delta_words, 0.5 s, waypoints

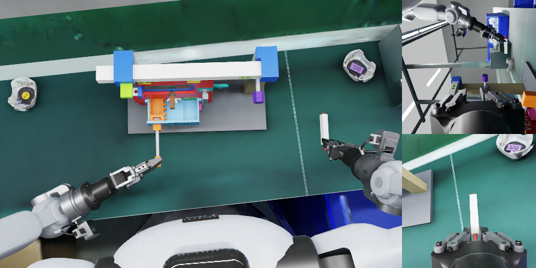R 324 1193 185, -23 87 44, 96 29 -6, 15. L -100 1085 120, 88 -16 44, 15 99 6, 26. Camera 1273, 0 99 17, 100 0 0

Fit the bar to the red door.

R left 179 up 63 near 49 tipnear 5 ccw 12 tipleft 33 close 15 L right 0 close 1
